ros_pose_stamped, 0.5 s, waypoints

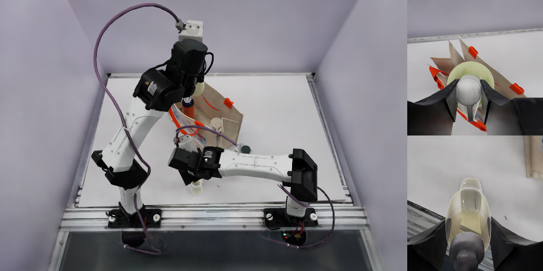R 141 76 133, 43 25 -87, 50 -86 0, 51. L 361 72 460, 94 -7 -33, -8 -100 -1, 29. Camera -168 39 961, 50 0 -87, -1 -100 0
right_pose: {position: {x: 0.1410, y: 0.0758, z: 0.1333}, orientation: {x: -0.933, y: -0.251, z: -0.249, w: 0.069}}
right_gripper: {position: 0.0514}
left_pose: {position: {x: 0.3614, y: 0.0720, z: 0.4601}, orientation: {x: 0.814, y: -0.036, z: 0.579, w: 0.017}}
left_gripper: {position: 0.0287}

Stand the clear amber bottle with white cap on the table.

right_pose: {position: {x: 0.1401, y: 0.0718, z: 0.1287}, orientation: {x: -0.934, y: -0.255, z: -0.242, w: 0.059}}
right_gripper: {position: 0.0782}
left_pose: {position: {x: 0.3657, y: 0.0627, z: 0.4496}, orientation: {x: 0.811, y: -0.036, z: 0.584, w: 0.015}}
left_gripper: {position: 0.0000}
